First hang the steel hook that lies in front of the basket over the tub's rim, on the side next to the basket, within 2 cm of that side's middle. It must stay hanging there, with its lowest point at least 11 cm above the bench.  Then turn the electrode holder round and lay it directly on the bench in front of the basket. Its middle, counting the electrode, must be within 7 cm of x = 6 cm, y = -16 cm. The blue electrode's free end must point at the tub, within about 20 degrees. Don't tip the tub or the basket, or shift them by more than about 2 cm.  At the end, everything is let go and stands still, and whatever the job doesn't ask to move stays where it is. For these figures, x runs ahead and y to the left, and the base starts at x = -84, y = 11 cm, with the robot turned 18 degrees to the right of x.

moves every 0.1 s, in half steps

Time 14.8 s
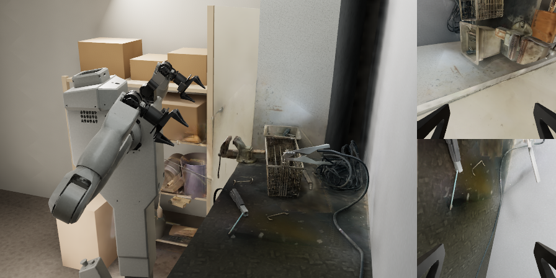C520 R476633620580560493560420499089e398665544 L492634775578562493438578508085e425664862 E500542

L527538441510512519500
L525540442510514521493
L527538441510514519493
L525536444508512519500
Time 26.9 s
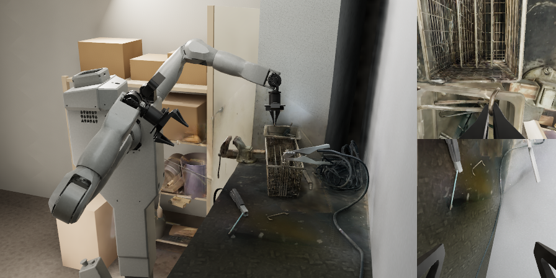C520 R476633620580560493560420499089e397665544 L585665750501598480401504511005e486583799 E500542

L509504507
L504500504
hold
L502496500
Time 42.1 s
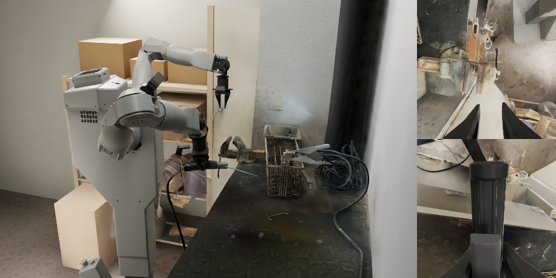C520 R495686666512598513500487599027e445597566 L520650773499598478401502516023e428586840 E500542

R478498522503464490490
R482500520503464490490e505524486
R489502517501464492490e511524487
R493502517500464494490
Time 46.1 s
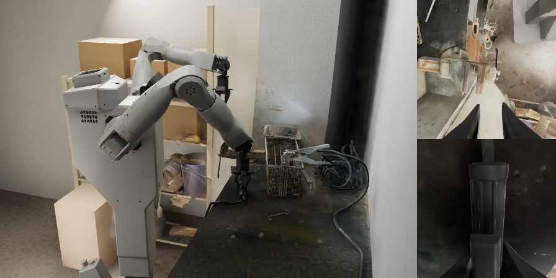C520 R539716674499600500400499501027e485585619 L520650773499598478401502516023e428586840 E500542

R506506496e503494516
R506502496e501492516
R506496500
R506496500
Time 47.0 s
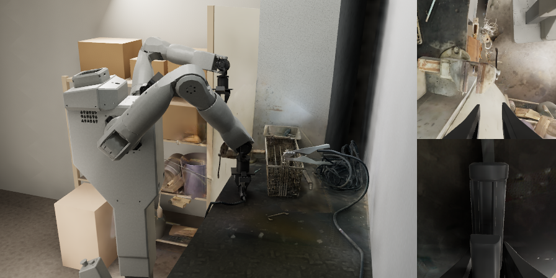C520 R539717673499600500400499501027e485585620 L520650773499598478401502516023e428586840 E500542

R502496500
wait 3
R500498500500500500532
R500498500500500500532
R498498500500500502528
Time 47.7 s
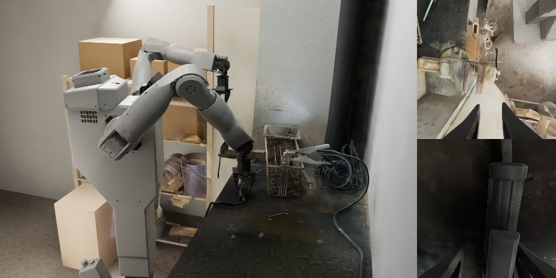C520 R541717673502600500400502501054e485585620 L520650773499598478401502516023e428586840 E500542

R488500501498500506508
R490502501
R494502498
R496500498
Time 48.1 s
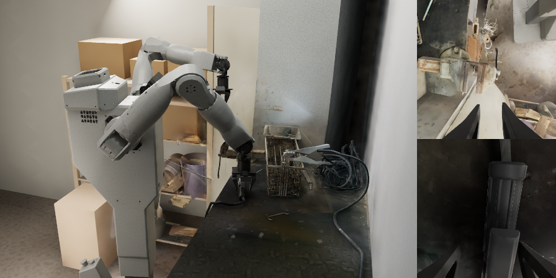C520 R541717673500600499400500500058e484584621 L520650773499598478401502516023e428586840 E500542

R496456500
R498412500
R506382498
R508378495502500494500
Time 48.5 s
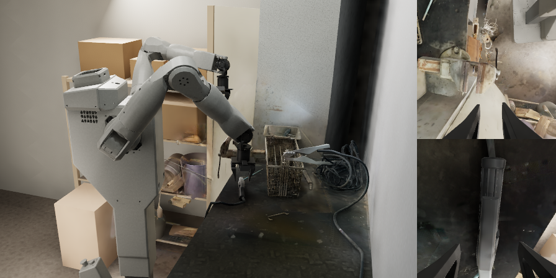C520 R539702674499600499400499499058e477577621 L520650773499598478401502516023e428586840 E500542

R492394477
R481404461e420440484
R465418443e414442477
R459422435
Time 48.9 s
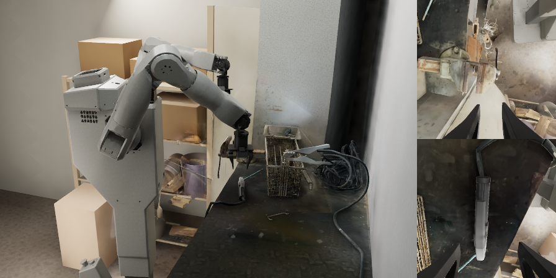C520 R535685665500600499400500500058e462566617 L520650773499598478401502516023e428586840 E500542

R454422432
R452424430
R472452458e434472483
R491478489e472482504
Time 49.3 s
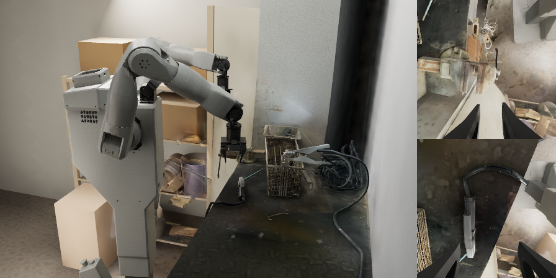C520 R527674653500600500400500501058e447561610 L520650773499598478401502516023e428586840 E500542

hold
R498500504
hold
hold
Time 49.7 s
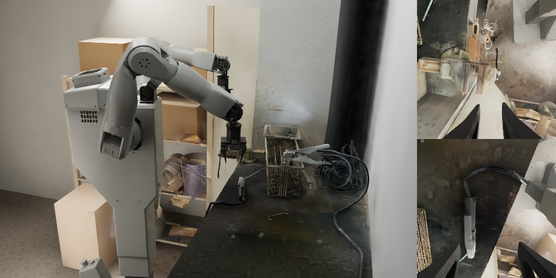C520 R527674654500600499400500501058e447560611 L520650773499598478401502516023e428586840 E500542

hold
hold
hold
hold
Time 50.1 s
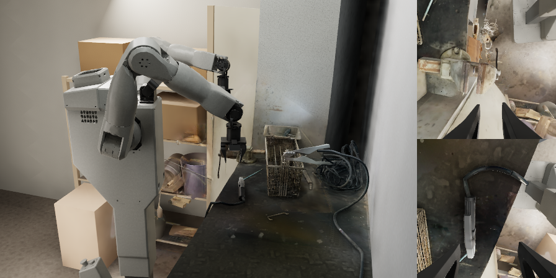C520 R527674654500600499400500501058e447560611 L520650773499598478401502516023e428586840 E500542

hold
hold
hold
hold
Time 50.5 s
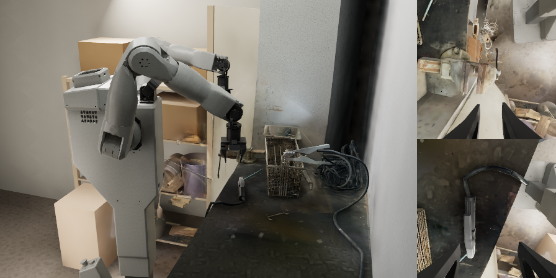C520 R527674654500600499400500501058e447560611 L520650773499598478401502516023e428586840 E500542

hold
hold
hold
hold
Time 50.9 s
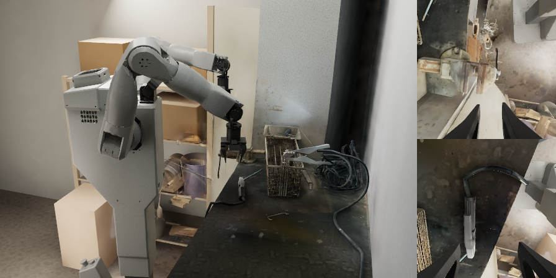C520 R527674654500600499400500501058e447560611 L520650773499598478401502516023e428586840 E500542

done
